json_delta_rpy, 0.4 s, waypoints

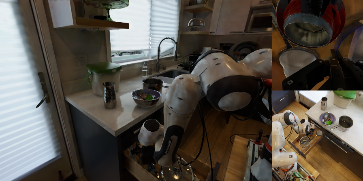R 576 175 -264, 38 -16 -91, 35 94 -2, 4. Camera 158 654 417, 63 -69 -36, -74 -67 0

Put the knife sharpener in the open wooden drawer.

{"arm": {"position": {"x": 0.3, "y": 0.7, "z": 1.0}, "rotation": {"roll": 0.1, "pitch": -0.1, "yaw": 0.0}, "grip": 0.00}}
